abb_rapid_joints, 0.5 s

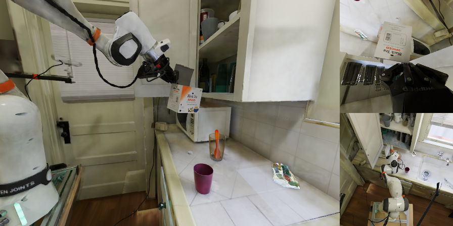R joints 26 -27 -23 -143 -1 167 -13, 579 29 408, 72 18 -67, -23 97 2, 0. Camera 260 -535 384, 44 88 -18, 90 -44 -1
MoveAbsJ [25.5,-27.2,-23.2,-143.1,-0.7,166.6,-12.6], vmax, fine, tool0;
g_MoveTo 0.1;

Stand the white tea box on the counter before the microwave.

MoveAbsJ [21.1,-19.8,-17.7,-150.0,-1.9,182.7,-6.5], vmax, fine, tool0;
g_MoveTo 0.0;
